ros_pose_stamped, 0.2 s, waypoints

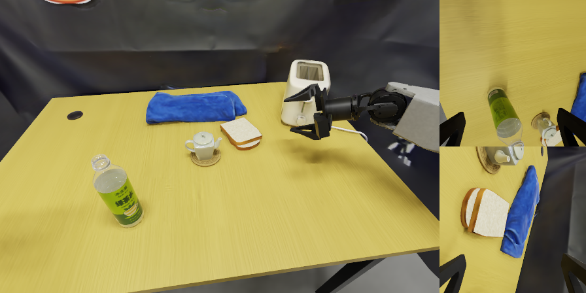R 640 -183 150, 44 80 -41, 32 29 90, 89. L 419 419 278, 33 0 -94, 94 -1 33, 86. Base. Head -5 44. Camera 162 55 508, 72 -6 -69, -8 -100 -1
right_pose: {position: {x: 0.6399, y: -0.1830, z: 0.1500}, orientation: {x: 0.265, y: 0.798, z: 0.532, w: 0.101}}
right_gripper: {position: 0.0891}
left_pose: {position: {x: 0.4192, y: 0.4189, z: 0.2777}, orientation: {x: 0.700, y: 0.694, z: 0.119, w: 0.119}}
left_gripper: {position: 0.0859}
base: {forward: 0.0000, left: 0.0000, turn_left: 0.000}
head: {pan: -0.086, tilt: 0.768}

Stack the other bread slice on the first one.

finished: true
